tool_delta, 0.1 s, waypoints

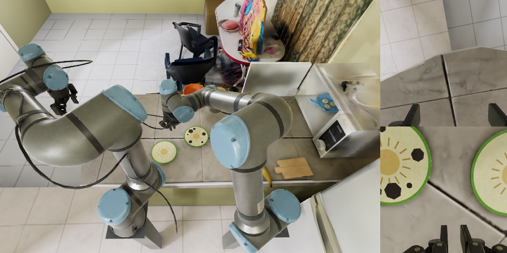R -86 926 637, 0 100 -1, -80 0 -59, 18. L -540 755 616, 0 100 0, 16 0 99, 79. Camera 997, 1 82 57, 100 -1 0

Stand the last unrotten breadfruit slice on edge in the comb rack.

R495626542500500462500 L500500500500500500501
